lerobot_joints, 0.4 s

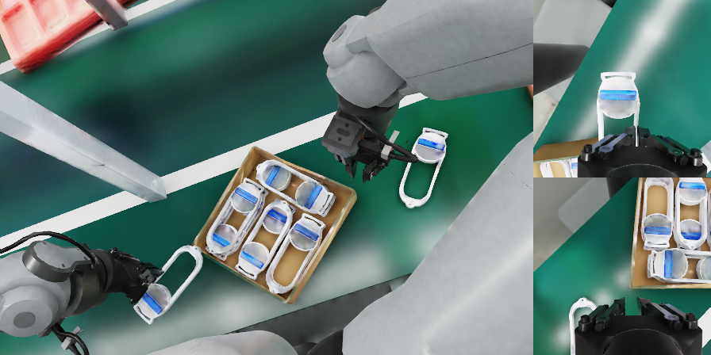R joints 76 41 -147 119 15 10 -38, 288 -281 94, -12 12 -98, 69 73 0, 19. L joints 128 58 -62 -137 64 -22 34, 244 99 97, 9 -14 -99, 84 54 0, 5. Camera 70 -241 865, 33 14 -93, -28 -93 -23
{"right_j1.pos": 76.3, "right_j2.pos": 41.4, "right_j3.pos": -147.3, "right_j4.pos": 119.1, "right_j5.pos": 14.6, "right_j6.pos": 9.8, "right_j7.pos": -38.4, "right_grip.pos": 22, "left_j1.pos": 127.8, "left_j2.pos": 58.5, "left_j3.pos": -61.6, "left_j4.pos": -136.9, "left_j5.pos": 63.7, "left_j6.pos": -22.0, "left_j7.pos": 33.8, "left_grip.pos": 5}

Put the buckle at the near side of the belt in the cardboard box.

{"right_j1.pos": 79.6, "right_j2.pos": 34.8, "right_j3.pos": -150.9, "right_j4.pos": 110.7, "right_j5.pos": 8.3, "right_j6.pos": 20.1, "right_j7.pos": -41.9, "right_grip.pos": 22, "left_j1.pos": 134.5, "left_j2.pos": 69.9, "left_j3.pos": -72.5, "left_j4.pos": -133.6, "left_j5.pos": 49.3, "left_j6.pos": -16.6, "left_j7.pos": 43.7, "left_grip.pos": 0}
